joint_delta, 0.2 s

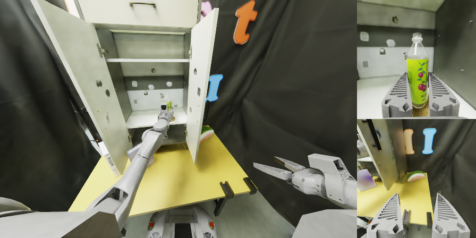R joints -124 -5 61 -150 28 -41 49, 194 -400 343, 84 22 -49, 25 -97 1, 119. L joints 57 5 20 -106 -12 31 23, 629 108 431, 100 -2 -8, -2 -100 0, 68. Base. Camera -115 24 765, 86 0 -51, 0 -100 0

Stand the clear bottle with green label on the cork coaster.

R500500500500500500500499 L497496505513503490502497 B500500500
